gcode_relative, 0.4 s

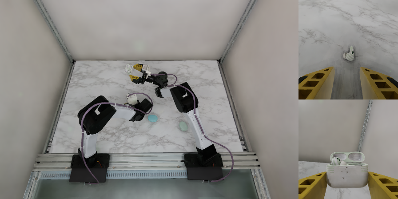R 487 89 183, 21 94 27, 93 -28 22, 59. L 352 108 30, 75 34 -57, 36 -93 -8, 38. Camera -167 -6 951, 51 -1 -86, -1 -100 1

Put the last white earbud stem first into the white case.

T1 G91 G1 X0.8 Y-0.7 Z0.8 A0.0 B0.0 C-0.5 S54.1
T2 G91 G1 X2.1 Y-0.3 Z-2.1 A-1.2 B-1.1 C2.3 S39.2
